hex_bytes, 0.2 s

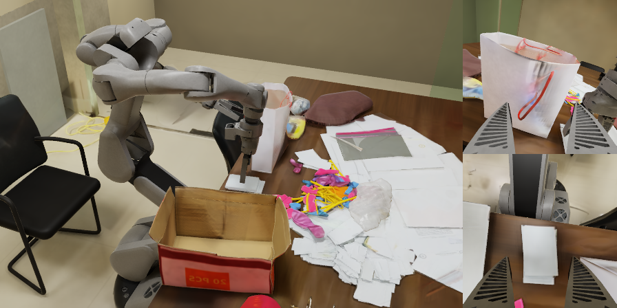R 55 1196 1625, -8 100 2, 19 0 98, 114. L 34 1050 1825, 88 36 -31, -20 -30 -93, 119. Camera 1265, 0 56 83, 100 0 0

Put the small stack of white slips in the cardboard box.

7F880180F7F87F77E70BC800800800800800800028
